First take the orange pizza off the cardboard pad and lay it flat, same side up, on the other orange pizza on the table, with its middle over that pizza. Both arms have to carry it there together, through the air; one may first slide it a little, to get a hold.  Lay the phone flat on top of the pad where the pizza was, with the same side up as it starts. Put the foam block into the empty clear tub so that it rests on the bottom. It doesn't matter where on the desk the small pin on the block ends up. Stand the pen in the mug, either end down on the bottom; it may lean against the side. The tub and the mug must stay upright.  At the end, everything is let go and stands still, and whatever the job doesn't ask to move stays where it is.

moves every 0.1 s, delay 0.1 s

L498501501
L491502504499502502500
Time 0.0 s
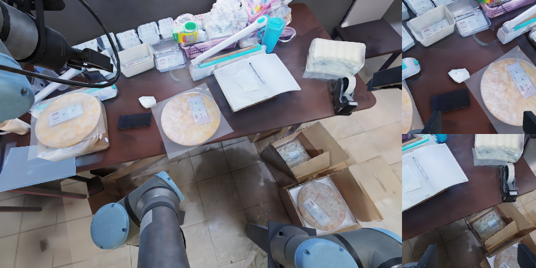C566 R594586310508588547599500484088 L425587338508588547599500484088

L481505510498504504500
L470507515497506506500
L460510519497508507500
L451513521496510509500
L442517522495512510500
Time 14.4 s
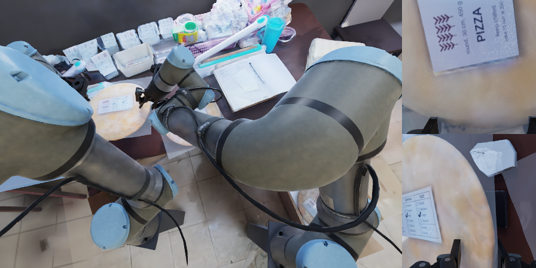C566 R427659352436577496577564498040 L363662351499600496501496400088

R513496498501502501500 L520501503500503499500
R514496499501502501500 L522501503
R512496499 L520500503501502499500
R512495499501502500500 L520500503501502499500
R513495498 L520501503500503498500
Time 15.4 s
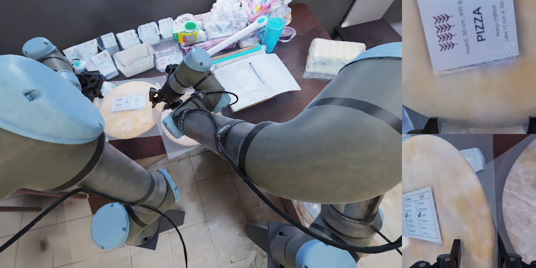C566 R441658351437578501577563493040 L377662355499600497495497400088

R512496498 L520500503
R512496499501502500500 L521501503500503499500
R513496499 L521501503
R513495499501502501500 L521501502500503499500
R510495499 L518500501
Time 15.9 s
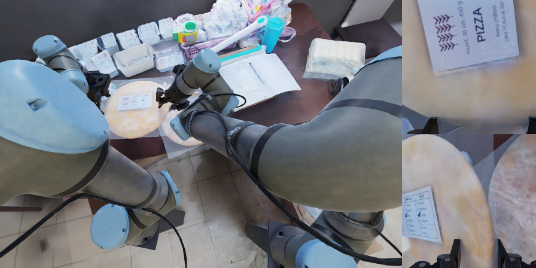C566 R448658350437578503578563491040 L384663356500600497492497400088

R510496498501502501500 L518500502
R511496498 L519501502500502499500
R513496498501502500500 L521501502
R510496499 L518501502500502498500
R510496499 L518501502500502498500
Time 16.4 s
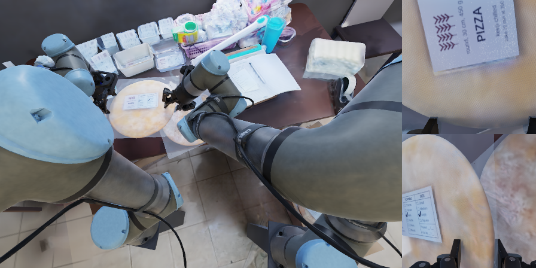C566 R454658350438578505577562489040 L390663358500600497489497401088

R511496499501501501500 L519501502500503498500
R513496499500502501500 L521501502500503499500
R509497499 L517501501
R509497500501501500500 L517501501
R510497498501501500500 L518502501500502499500
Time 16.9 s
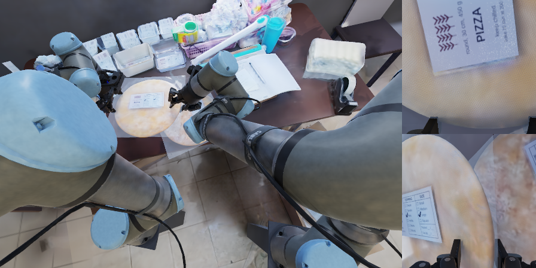C566 R460658349438578507577562487040 L396663359501600497486498401088

R513497499 L521502502
R508497499500501501500 L516502501
R508497500501501501500 L516501501500502499500
R509497499501502501500 L517502501
R513497499 L521503502500503499500
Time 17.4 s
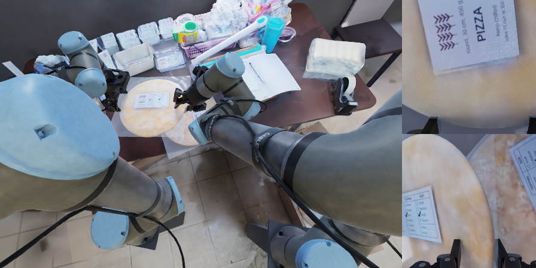C566 R465658349439579509577562485040 L402663360501600498484498401088

R512497499501502501500 L521503502
R512498499 L521504502500503498500
R512498499501502500500 L520504502
R513498499 L521504502500503498500
R511498499500502500500 L519503501
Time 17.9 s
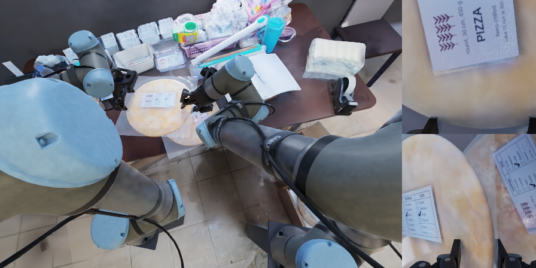C566 R472659348439579511577562483040 L409664362501600498480499402088

R511499499 L519504501
R511499499501502501500 L519504501500502499500
R512499499 L520505501
R508499500 L517504500
R509499500500501500500 L517505500499502499500
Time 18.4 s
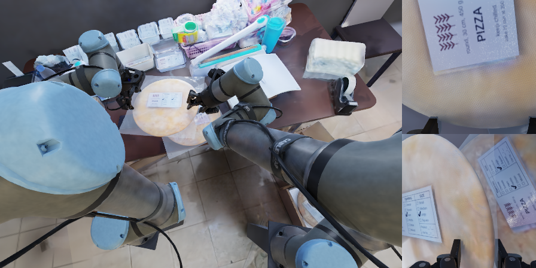C566 R478660348440579513577561481040 L415665363501600499478499402088

R510500499 L518505501499503499500
R512500499501502500500 L520505502499503499500
R510500499 L519505501
R510500500501502501500 L518505501500502498500
R511501499 L519506501
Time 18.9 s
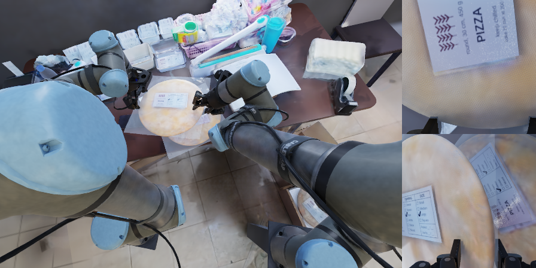C566 R484661348441579515577561479040 L422667364502600498475499403088

R512502499501502501500 L520507501500503498500
R508501499 L516506500
R508502500 L516506500
R509502500500501500500 L517508500500502499500
R511504500 L519509501
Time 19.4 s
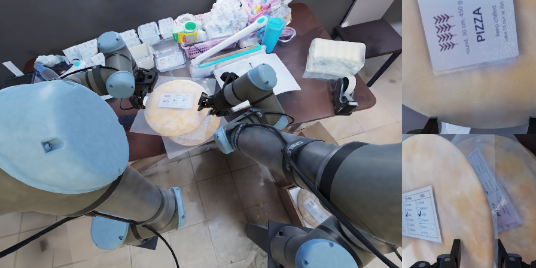C566 R489663347441579517576561477040 L427669366503600499473500404088

R508503499500501501500 L516508500
R508505500501501501500 L516509500499501499500
R508507499 L516510500499502499500
R509509500501501500500 L517512500
R507506500 L514509500
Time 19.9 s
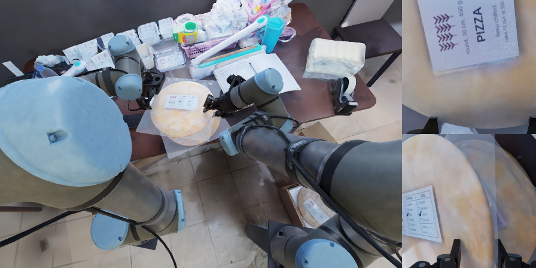C566 R494667347442579518576561476040 L433673367503600499470499404088

R505507500500501500500 L513511500500501499500
R505509500 L512513499
R506512500500501501500 L513515499500502499500
R505510500 L512512499
R502511500 L510513499
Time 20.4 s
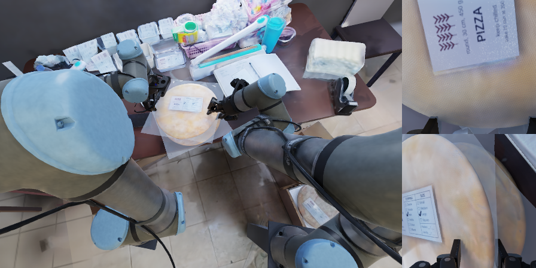C566 R498671347442579519575561474040 L437678368503600499469500405088

R500512500 L507515498
R500515500501500500500 L507518498
R500513500 L507516498
R499510500 L506513498
R498507500 L505509497
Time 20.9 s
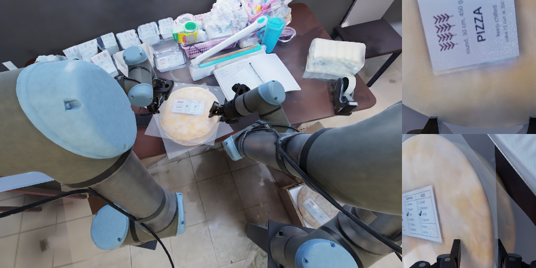C566 R499678347443580520575561474040 L438684368503600499468500405088

R498504500 L504507497
R498503500 L504506497
R499501500 L503504498
R500500500 L502503499
R504498498 L500501499
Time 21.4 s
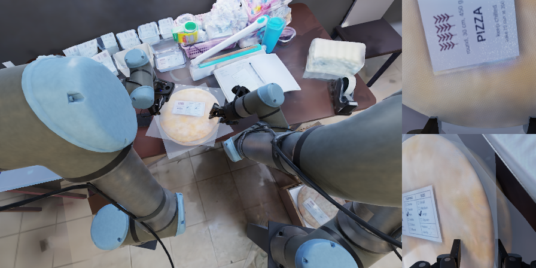C566 R499680346443580520575561474040 L438687368503600499468500405088

R507498497 L498501500
R510498497 L496500501
R511498497 L495500502
R507494498 L497496501
R504491499 L499491500
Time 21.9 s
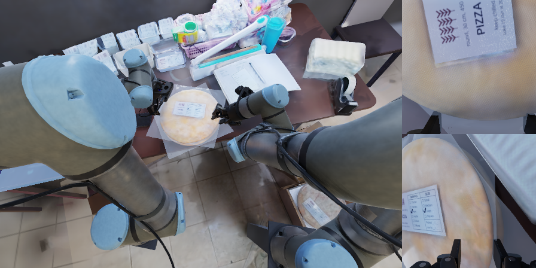C566 R502679345442579520575561475039 L437687368503600499468500405088

R501474500 L500474499
R500460501 L500459500
R517454494503500493540 L483453494500493501500
R535460487506501486540 L466458488500485501500
R530476488505500488540 L470475489501487501500
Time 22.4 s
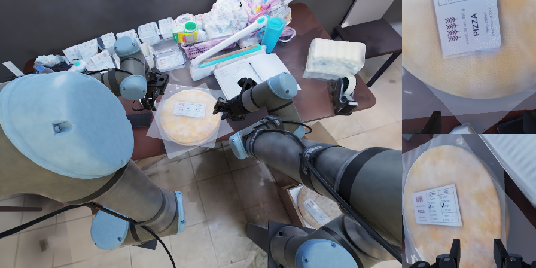C566 R506666344446582521578558476047 L434673367503600498473499404088

R512490495502500495534 L488490494501495500500
R500501500500500500521
R500500501500500500508
hold
hold
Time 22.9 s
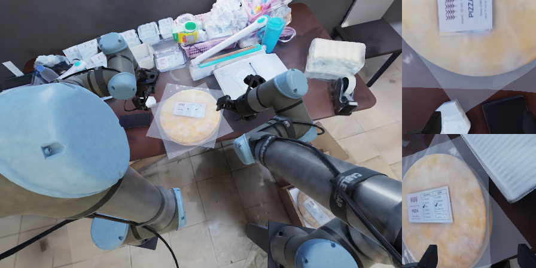C566 R511662342452585524582553477088 L428669365503600499480500402088

hold
R503497501
R510490505502501498500
R520478508504501495500
R531466512506501493500
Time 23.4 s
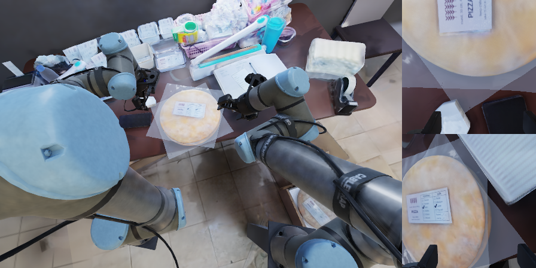C566 R514660343454585525583552477088 L428669365503600500480500402088

R542454511507500491500
R552445509508500489500
R561438503508501487500
R568433495508501486500
R573429485508501485500
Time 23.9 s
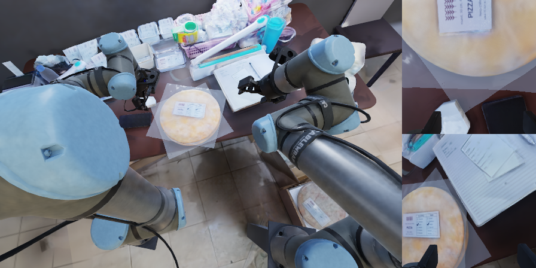C566 R536637346469588535590539482088 L428669365503600500480500402088

R576427474507500484500
R576429465506501484500
R574433456505500484500
R569439449504500485500
R563446446503500486500
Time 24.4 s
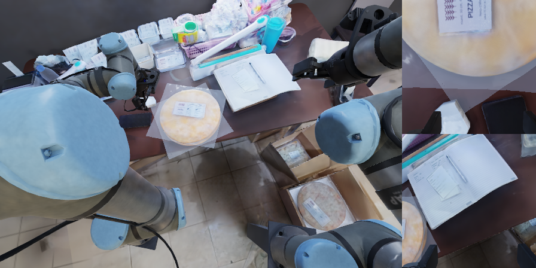C566 R570605332491589544597517484088 L428669365503600499480500402088

R554455447502501488500
R543465453501501490500
R531474462501500492500
R519484476500500495500
R509493489
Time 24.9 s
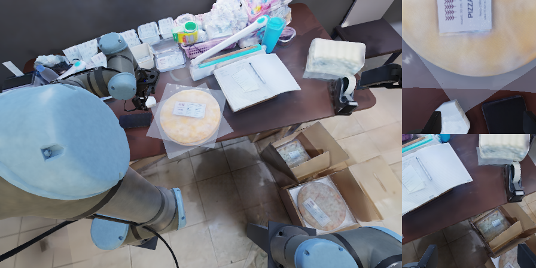C566 R592588311507588547599501484088 L428669365503600499480500402088

R502498497
hold
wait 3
L482512497500495501500
L443537485500485502500
L412558470500476503500
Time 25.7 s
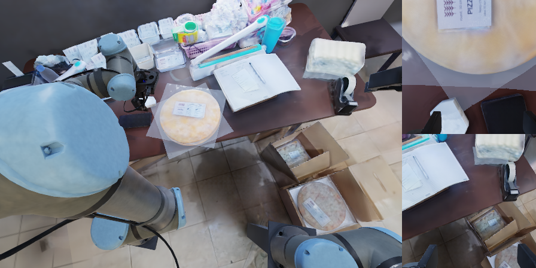C566 R593587310508588547599500484088 L424672364502600500484500401088

L421553466500478502500
L461527480500488501500
L490508494500496500500
hold
hold
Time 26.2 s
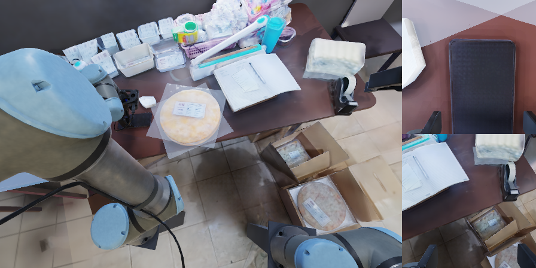C566 R593587310508588547599500484088 L402687354500600500507500400088

hold
L500502500
L500504500
L501509499
L501513498
L501513498
L500510499
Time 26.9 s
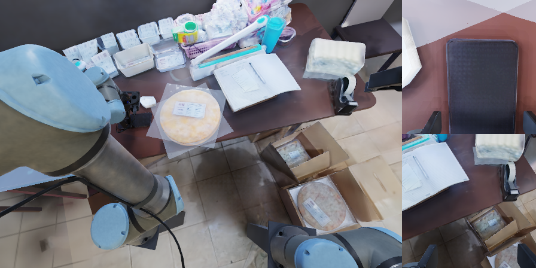C566 R593587310508588547599500484088 L402690354500600500507500400088

L500506499
L500505500
L500502500500500500469
L500501500500500500469
L500500500500500500469
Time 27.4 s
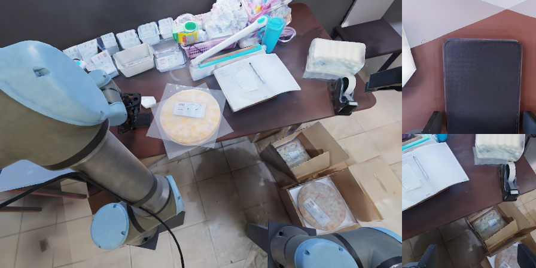C566 R593587310508588547599500484088 L402692354500600500507500400081

L500500500500500500481
L500500500500500500481
L500500500500500500481
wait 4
L500496500
L500491500
L500482500
L499476501
L499461501499492501490
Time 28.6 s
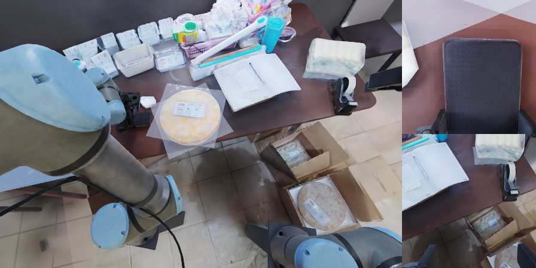C566 R593587310508588547599500484088 L402689353500600500507500400075

L499450501499484502490
L499441501498479503490
L500442500498480503490
L500463501499488502490
L500484500500495501490
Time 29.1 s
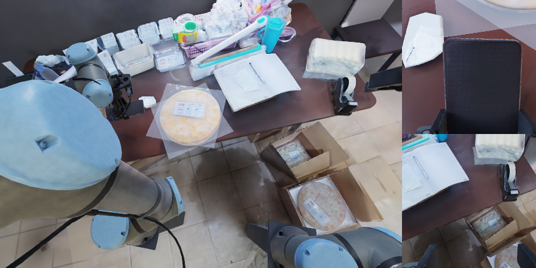C566 R593587310508588547599500484088 L402667353498600497531497405075

hold
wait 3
L485499502500498500490
L447497504500495501490
L397496502499490501490
L360496490499487502490
